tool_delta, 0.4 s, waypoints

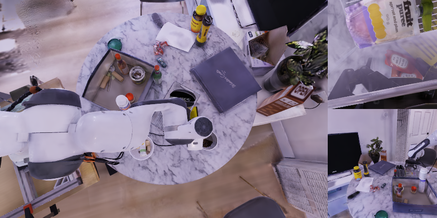R 128 933 82, -4 100 4, 70 0 72, 88. Camera 942, 0 98 22, 100 0 0

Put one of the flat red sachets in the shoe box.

R499500499500500500460
